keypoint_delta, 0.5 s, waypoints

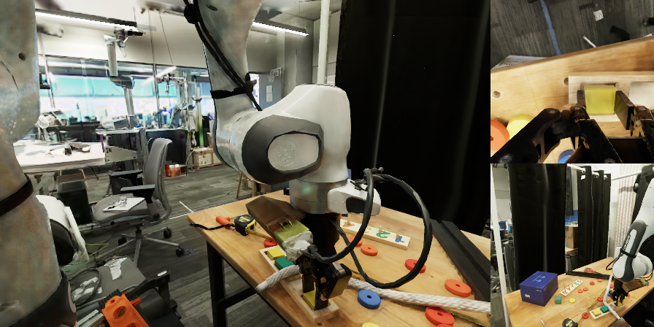R 112 311 364, 0 100 1, -36 -1 93, 31. Camera 338, 0 21 98, 100 2 0

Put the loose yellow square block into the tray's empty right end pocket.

R500500500508500482494500518
